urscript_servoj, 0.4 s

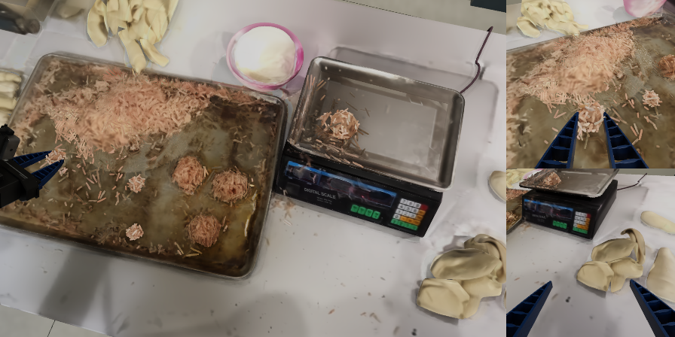R joints 51 -44 -70 -130 63 -66 52, 239 -408 142, 74 33 -58, 37 -93 -5, 101. L joints 18 56 45 -110 -87 -67 -59, 367 459 96, 75 -26 -60, -32 -95 1, 30. Camera 204 -11 820, 32 8 -94, 25 -97 0
servoj([0.8850, -0.7713, -1.2240, -2.2682, 1.1007, -1.1458, 0.9124]) # right
rq_move(0) # right
servoj([0.3214, 0.9786, 0.7816, -1.9151, -1.5157, -1.1674, -1.0331]) # left
rq_move(180) # left

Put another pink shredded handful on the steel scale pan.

servoj([0.1302, 1.1688, 0.6554, -1.9535, -1.4658, -1.1810, -1.1807]) # left
rq_move(186) # left
